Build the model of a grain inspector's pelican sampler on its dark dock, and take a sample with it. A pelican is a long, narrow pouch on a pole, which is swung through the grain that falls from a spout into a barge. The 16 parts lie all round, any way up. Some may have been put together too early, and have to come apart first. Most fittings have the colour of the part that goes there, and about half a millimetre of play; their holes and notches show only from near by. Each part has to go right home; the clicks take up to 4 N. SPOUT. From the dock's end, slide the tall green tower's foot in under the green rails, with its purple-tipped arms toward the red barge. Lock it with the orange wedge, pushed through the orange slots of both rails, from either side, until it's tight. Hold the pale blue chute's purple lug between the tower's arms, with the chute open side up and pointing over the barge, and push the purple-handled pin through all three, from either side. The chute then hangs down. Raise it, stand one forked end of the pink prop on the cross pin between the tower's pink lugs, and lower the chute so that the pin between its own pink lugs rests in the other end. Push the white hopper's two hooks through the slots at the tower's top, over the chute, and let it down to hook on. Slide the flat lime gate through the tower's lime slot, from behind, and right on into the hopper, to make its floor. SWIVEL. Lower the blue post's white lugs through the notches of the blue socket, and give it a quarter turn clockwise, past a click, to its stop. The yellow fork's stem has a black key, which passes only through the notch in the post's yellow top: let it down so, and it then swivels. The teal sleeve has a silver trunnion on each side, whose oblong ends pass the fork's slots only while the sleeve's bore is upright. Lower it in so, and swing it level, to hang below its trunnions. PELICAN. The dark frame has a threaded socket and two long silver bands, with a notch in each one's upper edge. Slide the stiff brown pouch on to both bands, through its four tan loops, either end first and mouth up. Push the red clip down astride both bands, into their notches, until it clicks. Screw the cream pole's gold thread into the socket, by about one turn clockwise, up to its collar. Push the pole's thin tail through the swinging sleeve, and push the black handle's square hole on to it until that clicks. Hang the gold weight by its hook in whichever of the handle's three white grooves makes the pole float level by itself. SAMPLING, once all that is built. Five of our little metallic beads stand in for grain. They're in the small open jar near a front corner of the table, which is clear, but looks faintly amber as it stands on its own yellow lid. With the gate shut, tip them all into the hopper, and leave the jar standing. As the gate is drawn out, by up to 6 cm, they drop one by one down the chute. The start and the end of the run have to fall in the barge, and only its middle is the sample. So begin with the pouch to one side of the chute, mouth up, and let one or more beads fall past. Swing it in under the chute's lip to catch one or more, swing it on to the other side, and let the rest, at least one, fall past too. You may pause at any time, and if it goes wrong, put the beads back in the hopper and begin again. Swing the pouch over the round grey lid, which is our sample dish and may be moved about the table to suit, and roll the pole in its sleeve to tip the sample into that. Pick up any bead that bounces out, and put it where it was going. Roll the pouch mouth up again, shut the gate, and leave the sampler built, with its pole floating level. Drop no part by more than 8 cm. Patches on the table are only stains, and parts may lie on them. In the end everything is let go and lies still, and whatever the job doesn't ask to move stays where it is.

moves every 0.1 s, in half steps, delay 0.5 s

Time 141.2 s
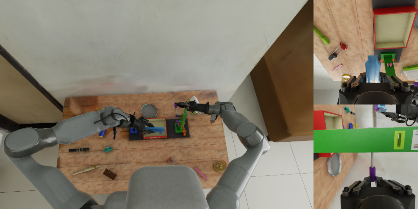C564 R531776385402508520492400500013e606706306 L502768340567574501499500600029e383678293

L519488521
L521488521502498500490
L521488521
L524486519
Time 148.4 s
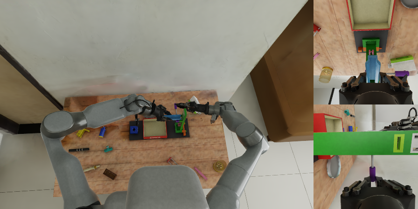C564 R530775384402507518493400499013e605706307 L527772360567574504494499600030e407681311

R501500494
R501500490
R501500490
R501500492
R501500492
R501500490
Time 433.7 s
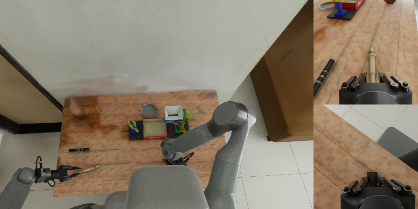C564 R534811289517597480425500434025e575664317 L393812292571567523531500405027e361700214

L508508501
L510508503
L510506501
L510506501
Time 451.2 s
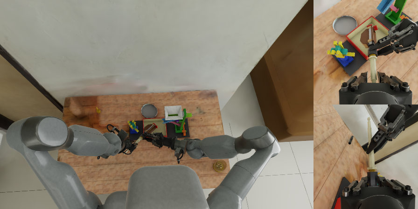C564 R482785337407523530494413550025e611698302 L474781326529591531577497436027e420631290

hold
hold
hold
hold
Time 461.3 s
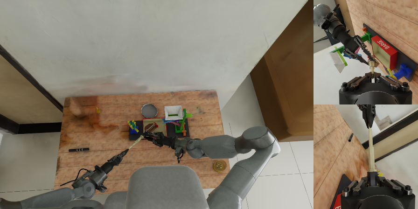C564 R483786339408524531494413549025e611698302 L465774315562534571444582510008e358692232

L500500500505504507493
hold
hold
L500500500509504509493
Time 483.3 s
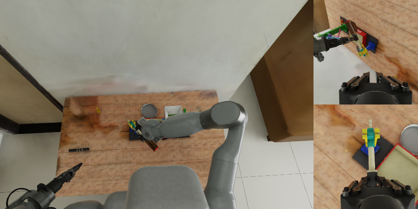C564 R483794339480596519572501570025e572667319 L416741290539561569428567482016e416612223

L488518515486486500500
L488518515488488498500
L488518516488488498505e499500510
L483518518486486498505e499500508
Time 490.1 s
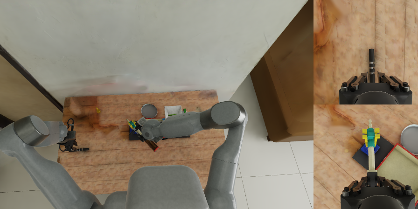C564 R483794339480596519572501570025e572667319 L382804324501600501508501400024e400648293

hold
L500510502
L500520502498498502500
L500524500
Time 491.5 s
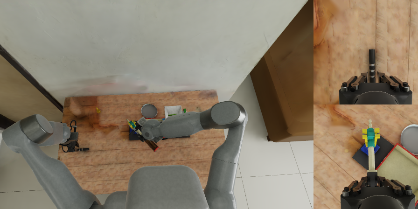C564 R483794339480596519572501570025e572667319 L382812324500600500508500400024e399654297

L500510502e490510497
L500510502e488508496
L500508500
L502508500
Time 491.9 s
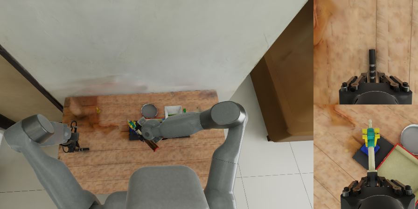C564 R483794339480596519572501570025e572667319 L382814324500600500508500400024e399656297

L500510500
L500510500
L500510500
L500506502
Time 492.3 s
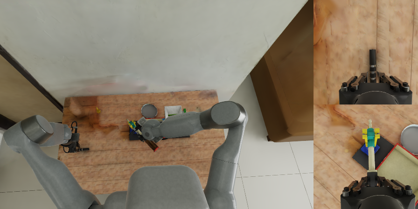C564 R483794339480596519572501570025e572667319 L382816324500600500509500400024e398658298

hold
hold
hold
hold
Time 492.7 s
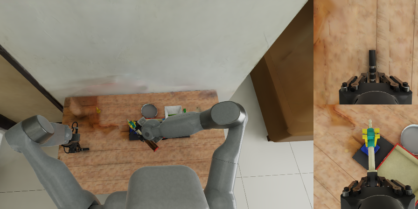C564 R483794339480596519572501570025e572667319 L382818324500600500509500400024e397659298

L500502500502502500476
L500504500502502500476
L501504496500500500484
L501502496500500500486
L501502496498500500486
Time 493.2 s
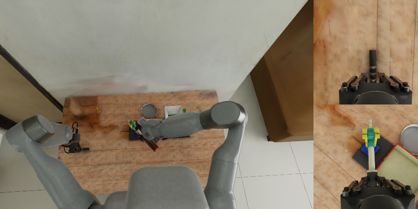C564 R483794339480596519572501570025e572667319 L382818324500600500509500400024e397660298

L501502496498500500486
L501502496
L501502496
L501502496
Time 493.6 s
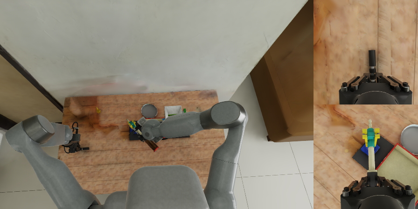C564 R483794339480596519572501570025e572667319 L382818325500600501508501400015e397660298

L501502496
L501502496
L501502496
L501468496
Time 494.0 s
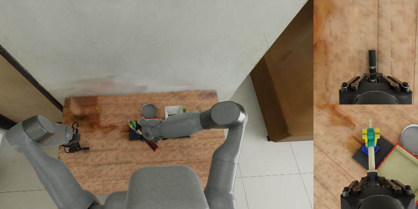C564 R483794339480596519572501570025e572667319 L382818325500600501508501400015e397659298

L501436496
L503402506504502499490
L507388509e501412436
L525396528513514496490e497422431
L544408548521524493490
L557430552523526491490
L559442556525528491490
L545464540519522493490
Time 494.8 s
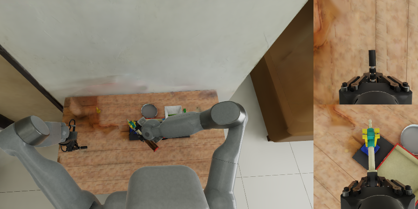C564 R483794339480596519572501570025e572667319 L383805324500600501508501400015e398649292

L529476526511514495490e489492478
L522484519508510497490e486496482
L523482523509510495490
L521482521509510495490
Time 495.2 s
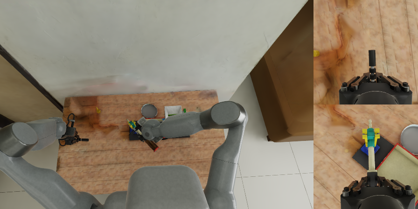C564 R483794339480596519572501570025e572667319 L391789333506599514492515401015e399637281

L519482521510510497490
L514486516506506499490
L516486514506506497490
L518484519508508497490
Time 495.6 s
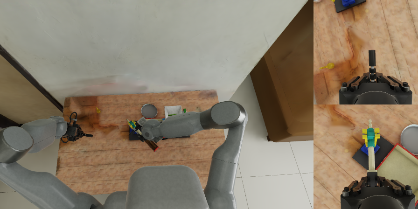C564 R483794339480596519572501570025e572667319 L397784339511597521483523404015e397635277

L521482521508510497490
L524482519508510497490
L521482521508510497490
L521482521509510495490
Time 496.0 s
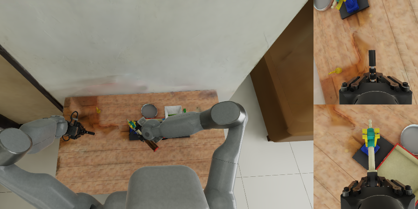C564 R483794339480596519572501570025e572667319 L400782342514596526478528407015e397635276

L514486516506508497490e489502490
L512486516508508497490
L517484521508508497490
L521482521508510497490
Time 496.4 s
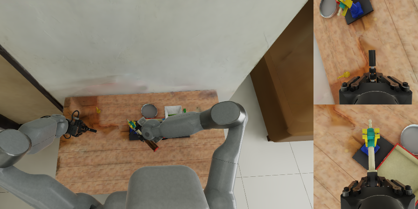C564 R483794339480596519572501570025e572667319 L404779346518594530473534410015e396634275

L521482521508510497490
L519482523508510497490
L519480523510510497490
L514484518508508497490
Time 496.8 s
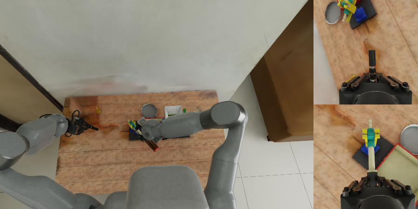C564 R483794339480596519572501570025e572667319 L407776349522592533468539414015e395634273

L514486514506506497490
L518484519506508497490
L519482523508510497490
L519482523510510497490
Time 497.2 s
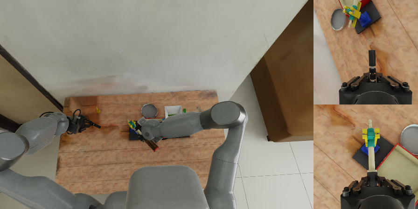C564 R483794339480596519572501570025e572667319 L411774353526589537463544418015e394634272

L519482521508510497490e485508492
L522482519508510497490e485508492
L514486516506506497490
L514488516506508497490
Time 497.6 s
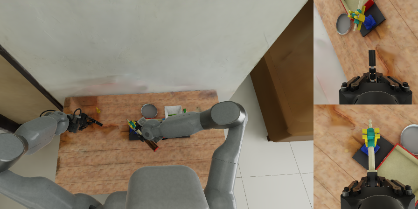C564 R483794339480596519572501570025e572667319 L414771356530587539460549423015e393635272

L517486521508510497490
L521486523508510497490
L521488521508510497490
L519488521508508497490
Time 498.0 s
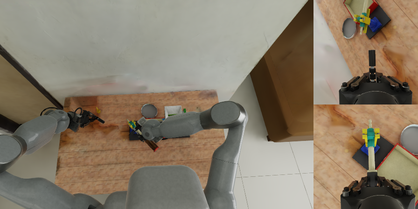C564 R483794339480596519572501570025e572667319 L418768359534584542456554428015e391636271

L519488521508508497490
L516490516506508497490
L516500516506506499490
L518506519506506499490
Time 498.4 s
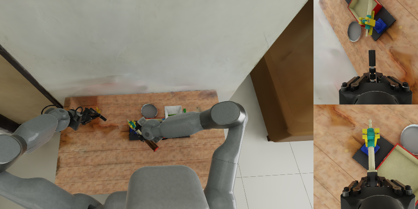C564 R483794339480596519572501570025e572667319 L421766362538581544453558433015e390637271

L520510519504506499490
L519510521504506499490
L519510523506506499490e492522517
L519510523506506499490e492522515
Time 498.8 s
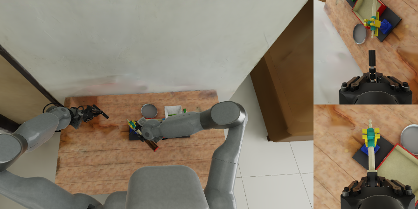C564 R483794339480596519572501570025e572667319 L425765367542578546450563440015e389639273

L519508521506506497490
L516506516504506499490
L510512514
L510518514
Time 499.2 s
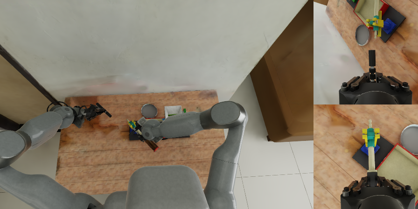C564 R483794339480596519572501570025e572667319 L429767370545576547449565444015e389642276

L511524512
L511524512
L510524514
L512524514
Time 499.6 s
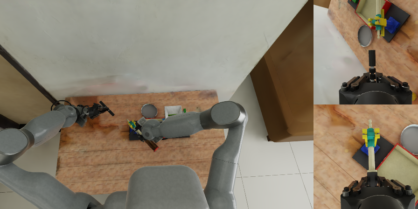C564 R483794339480596519572501570025e572667319 L432769373548574548448567448015e388646279

L512524514502500498490
L513522512e498524516
L511524512
L510524514
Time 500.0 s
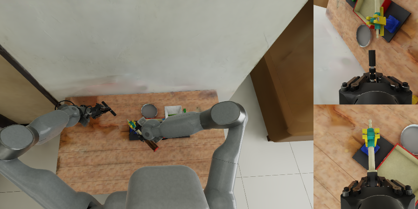C564 R483794339480596519572501570025e572667319 L434774375548574547447567448015e389649284

L511524512
L511522512
L509522511
L509520511
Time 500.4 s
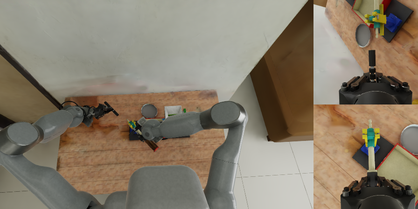C564 R483794339480596519572501570025e572667319 L436779378548573548448568449015e390653288

L509516511
L509514509
L507512509
L505512507
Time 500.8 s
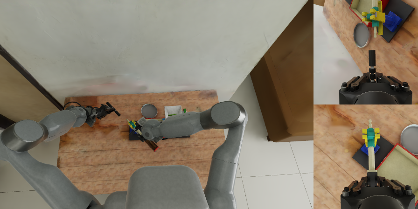C564 R483794339480596519572501570025e572667319 L438784379548573548448568449015e391657291

L505506507
L507506505
L510504503
L510506499
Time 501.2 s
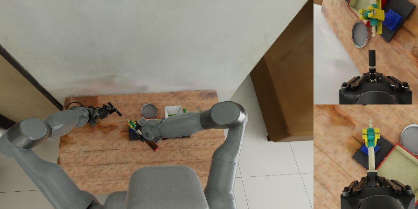C564 R483794339480596519572501570025e572667319 L439788381548573548448568449015e392660294

L508504499
L510506497
L510504499
L512506500
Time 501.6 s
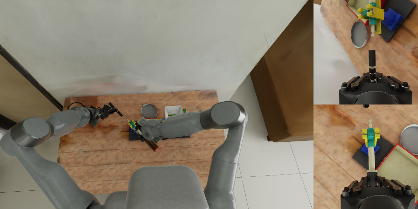C564 R483794339480596519572501570025e572667319 L440790381548573548448568449015e393661296

L510504499e496508499
L510504497e496508499
L508504497
L510506497
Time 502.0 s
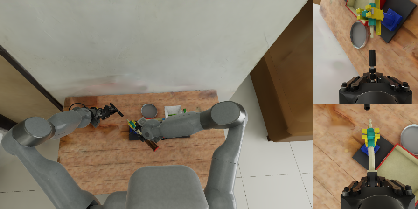C564 R483794339480596519572501570025e572667319 L441791381548573548448568449015e393662296

L510506499
L508504499
L506500501
L504498501
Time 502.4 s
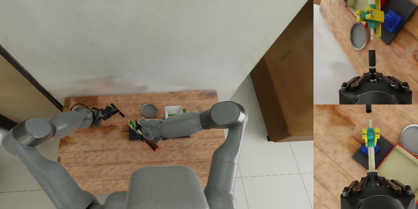C564 R483794339480596519572501570025e572667319 L443792381548573548448568449015e393663297

hold
hold
hold
hold
